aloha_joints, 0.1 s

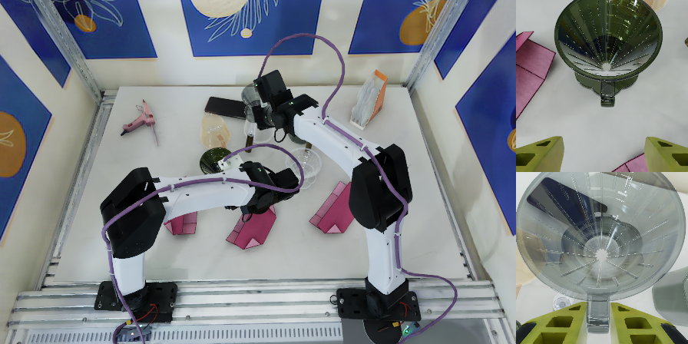R joints 35 119 105 -33 12 12, 481 -13 171, 65 22 -72, 32 -95 1, 13. L joints -59 110 81 -64 -44 -93, 277 69 106, 58 38 -72, 55 -83 1, 52. Camera -124 -14 851, 52 2 -86, 3 -100 -1
[-1.035, 1.916, 1.416, -1.109, -0.770, -1.628, 0.56, 0.618, 2.075, 1.829, -0.580, 0.202, 0.209, 0.14]

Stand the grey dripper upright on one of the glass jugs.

[-1.032, 1.917, 1.419, -1.130, -0.779, -1.625, 0.55, 0.620, 2.070, 1.825, -0.576, 0.206, 0.208, 0.00]
